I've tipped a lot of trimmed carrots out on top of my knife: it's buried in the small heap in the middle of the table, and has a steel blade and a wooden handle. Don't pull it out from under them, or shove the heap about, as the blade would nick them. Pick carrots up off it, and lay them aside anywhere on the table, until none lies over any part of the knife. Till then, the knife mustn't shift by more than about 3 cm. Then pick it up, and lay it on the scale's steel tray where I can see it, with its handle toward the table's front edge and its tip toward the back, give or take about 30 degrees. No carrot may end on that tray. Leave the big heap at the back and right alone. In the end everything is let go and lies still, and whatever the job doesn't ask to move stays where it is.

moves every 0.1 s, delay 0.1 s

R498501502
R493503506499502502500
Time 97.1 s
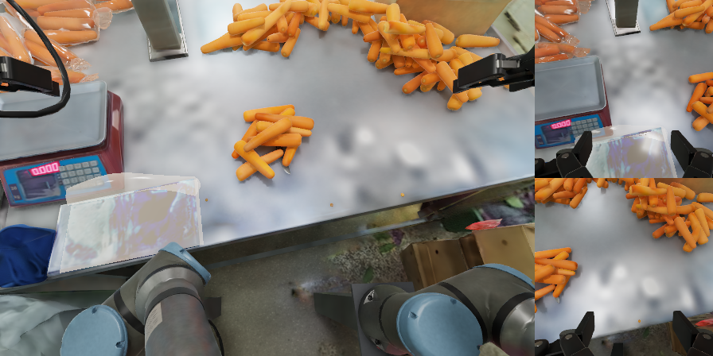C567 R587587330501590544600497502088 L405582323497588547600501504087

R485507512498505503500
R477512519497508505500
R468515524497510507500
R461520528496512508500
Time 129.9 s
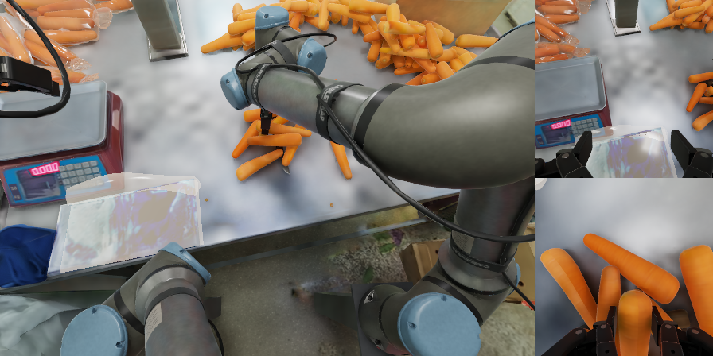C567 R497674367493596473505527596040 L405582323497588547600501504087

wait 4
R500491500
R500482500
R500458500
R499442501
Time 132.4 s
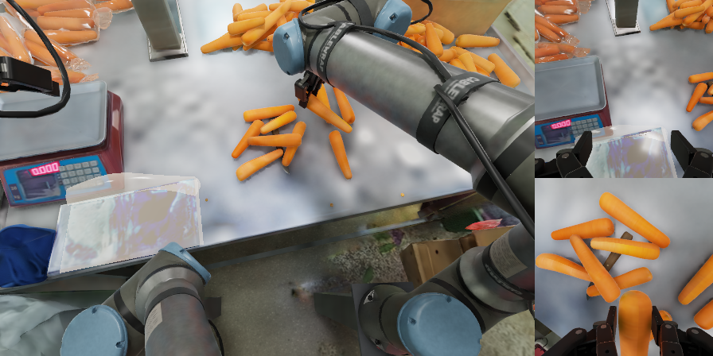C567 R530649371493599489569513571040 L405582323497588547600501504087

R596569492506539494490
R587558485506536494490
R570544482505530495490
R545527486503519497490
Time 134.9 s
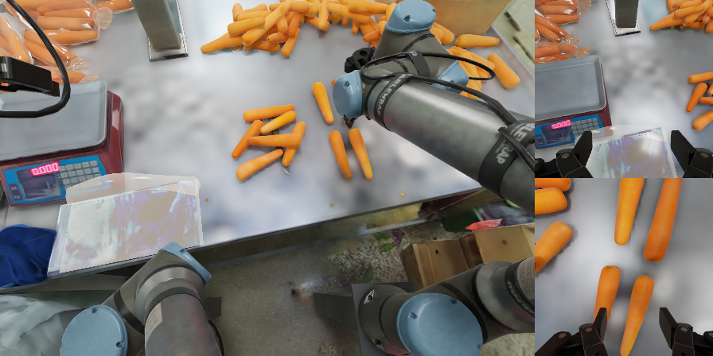C567 R564659364501600500589499545062 L405582323497588547600501504087

hold
hold
hold
hold
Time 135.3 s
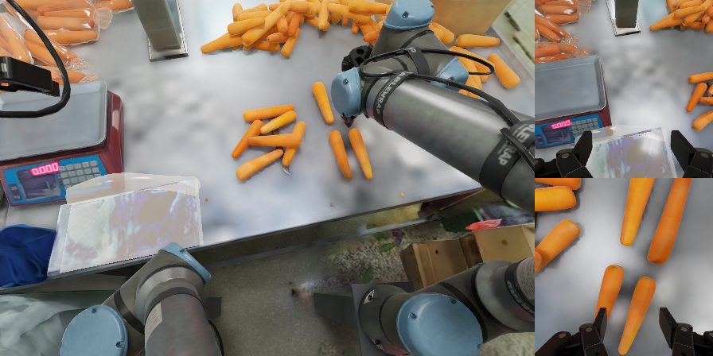C567 R563658364501600500588499548062 L405582323497588547600501504087

R492500501500496500500
R472502502499486499500
R442505503499471498500
R417508500498458497500
R402510494498451497500
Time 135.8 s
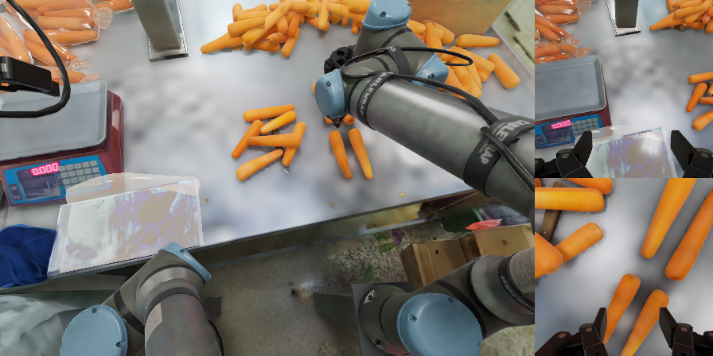C567 R551659364503600499575498566062 L405582323497588547600501504087

R397510487497449497500
R404510481498452497500
R420508480498460498500
R448506484499474498500
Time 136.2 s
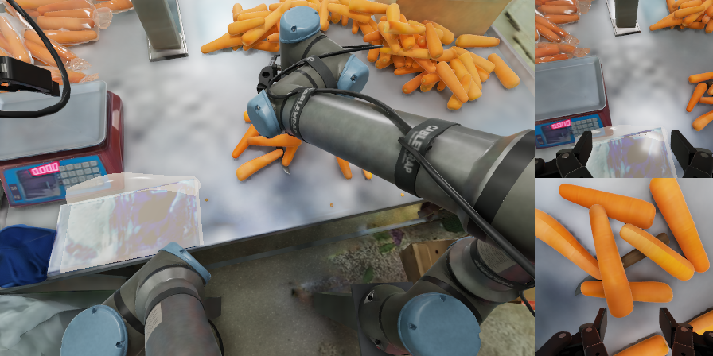C567 R515663360507600499523499597062 L405582323497588547600501504087

R476503493499488499500
R495502498500497500500
hold
hold
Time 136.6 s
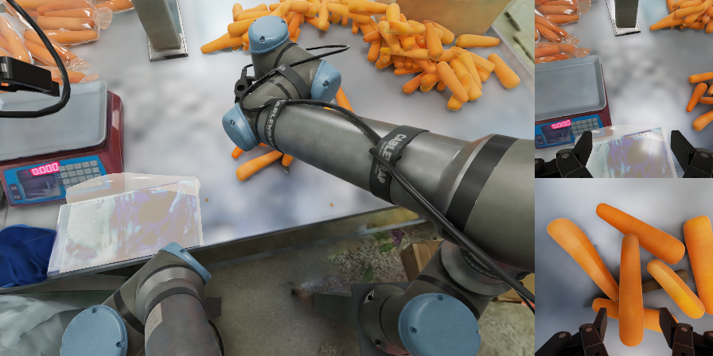C567 R506664357507600500507500600062 L405582323497588547600501504087

hold
hold
R500506500
R500512500500500499500
R501517500
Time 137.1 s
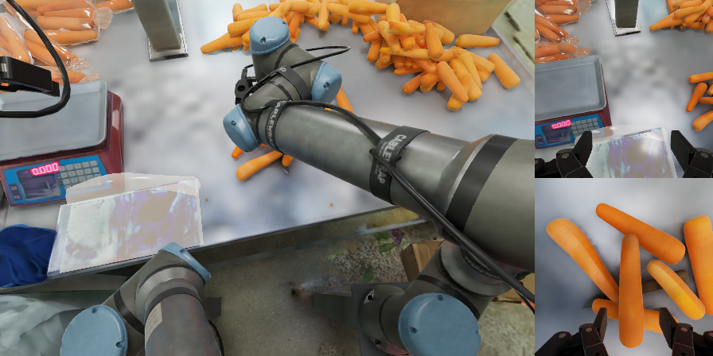C567 R506665357507600500506500600062 L405582323497588547600501504087

R501517500
R501517500
R501518500
R502518500
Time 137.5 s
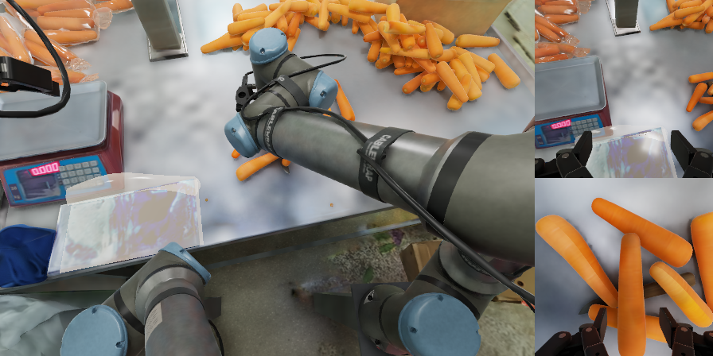C567 R506670358508600500507500600062 L405582323497588547600501504087

R502518500
R502518500
R501515500
R501510499
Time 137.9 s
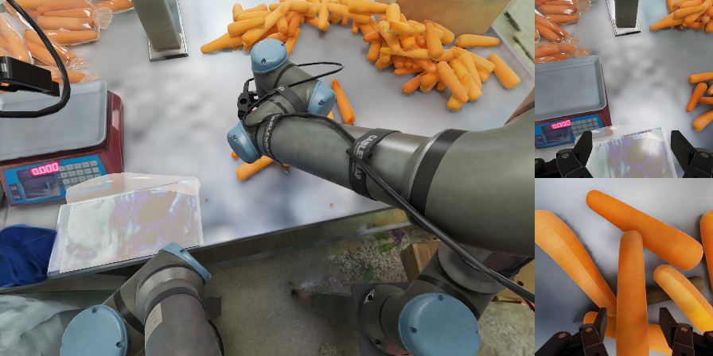C567 R507676358508600500507500600062 L405582323497588547600501504087

R501506500
R501504499499499500460
R501503500499499500460
R500501500500500500460
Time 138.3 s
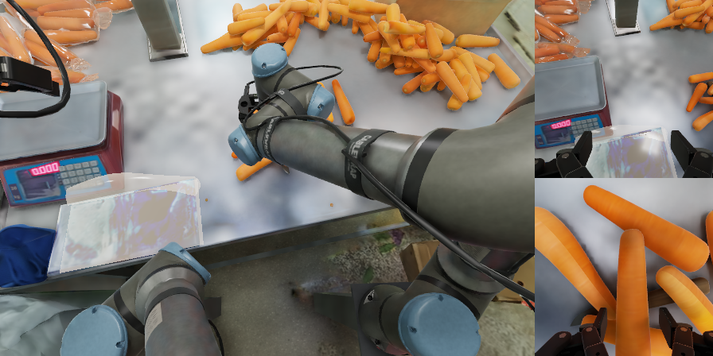C567 R507678357508600499506500600055 L405582323497588547600501504087

R500501500500500499460
R500501500500500499463
R500501500500500500463
R499500500500500500463
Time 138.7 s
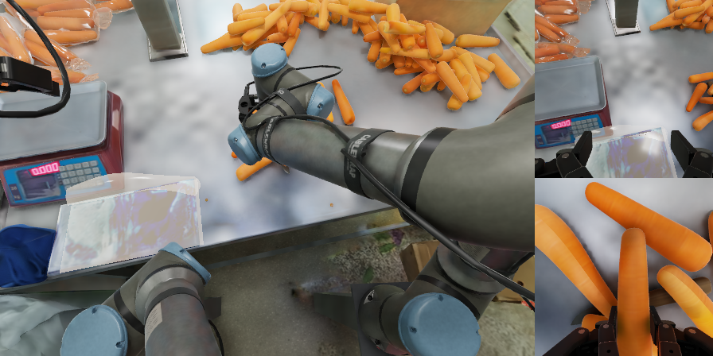C567 R507678357508600499506501600037 L405582323497588547600501504087

hold
hold
hold
hold
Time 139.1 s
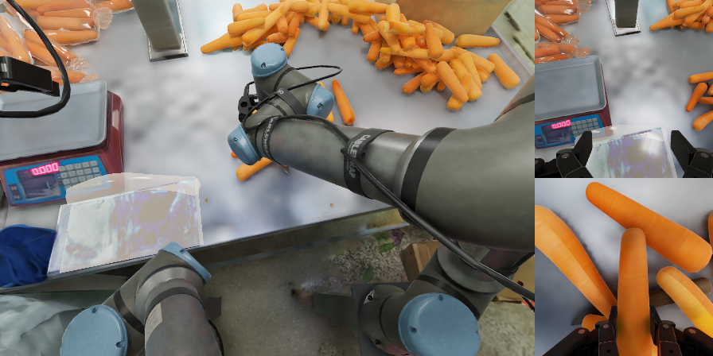C567 R507678357508600499506501600037 L405582323497588547600501504087

R500491501
R500482501
R500459500
R500443500
R509432500501509501490
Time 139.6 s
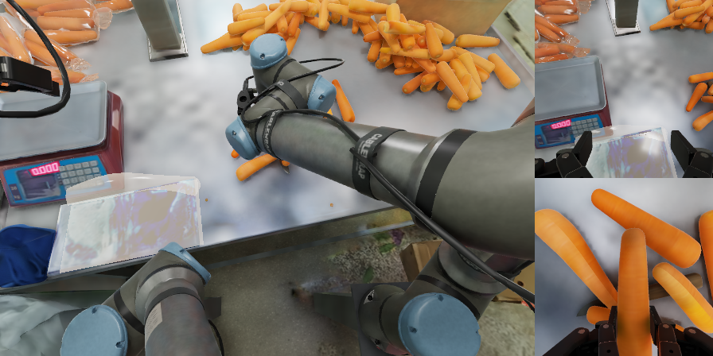C567 R507670357509600499506501600037 L405582323497588547600501504087

R518434500502517502490
R532440499502523502490
R538444498501523502490
R544447498501523502490
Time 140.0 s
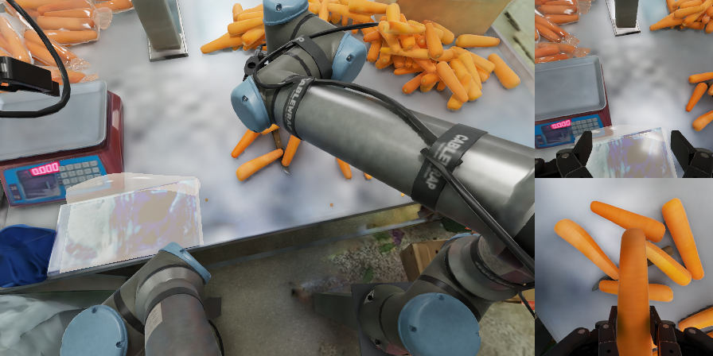C567 R514647357507600499525499597037 L405582323497588547600501504087

R544446498501523502490
R534458498502523501490
R524469498501523501490
R511486499501515501490
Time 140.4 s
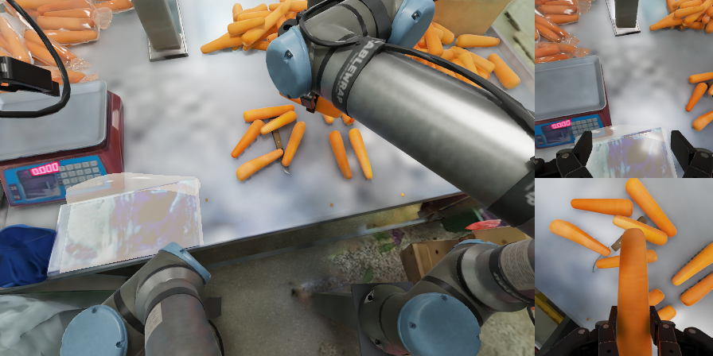C567 R528631356505600499552498585037 L405582323497588547600501504087

R505492500500506501490
hold
hold
hold
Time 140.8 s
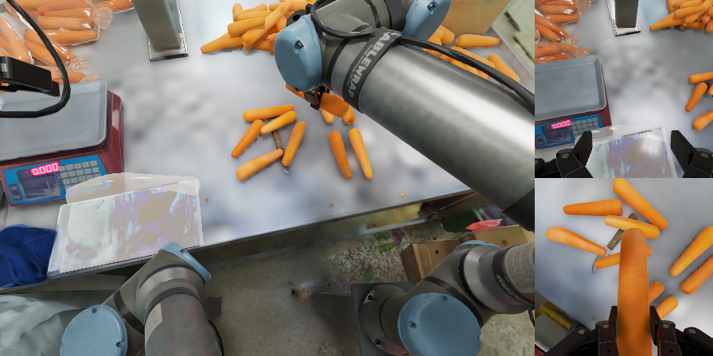C567 R530628356504600499559499580037 L405582323497588547600501504087

hold
R506506503500503500490
R523524510501509501490
R548549517501518501490
R573571517501525502490
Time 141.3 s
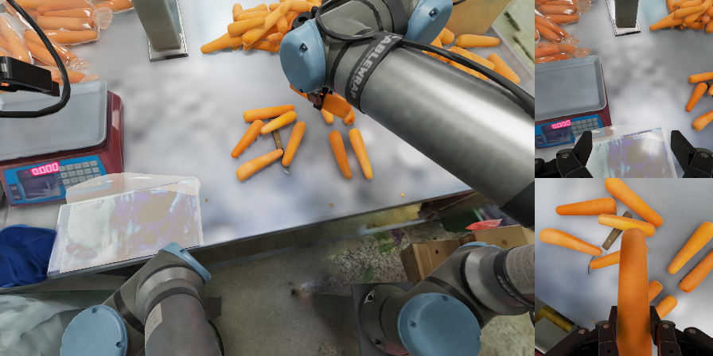C567 R535633358503600499565498576037 L405582323497588547600501504087

R591582511501531502490
R601586499502533502490
R600582487502533502490
R591571476502530502490
